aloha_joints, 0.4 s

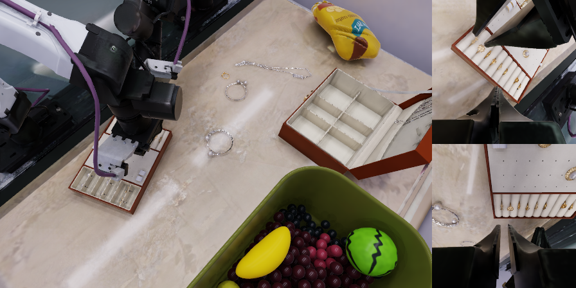R joints 33 97 64 -56 1 101, 236 -110 70, 1 1 -100, -93 -37 -1, 11. L joints -71 98 39 25 -15 -47, 160 -88 53, 50 -66 -56, -42 -75 51, 0. Camera 543 -255 622, -30 34 -89, 75 66 0
[-1.235, 1.718, 0.679, 0.429, -0.253, -0.822, 0.00, 0.576, 1.694, 1.121, -0.981, 0.010, 1.770, 0.13]

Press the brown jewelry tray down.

[-1.228, 1.724, 0.712, 0.454, -0.248, -0.835, 0.00, 0.575, 1.707, 1.124, -1.003, 0.010, 1.781, 0.12]
